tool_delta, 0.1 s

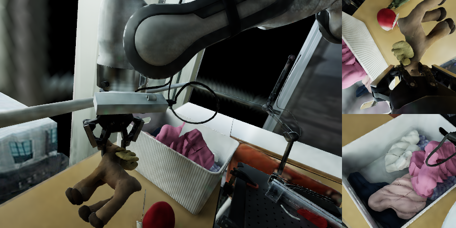R -83 268 368, 8 100 0, -85 7 -52, 44. Camera 405, 9 33 94, 97 -25 0

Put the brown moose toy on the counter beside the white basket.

R491512542500498502462
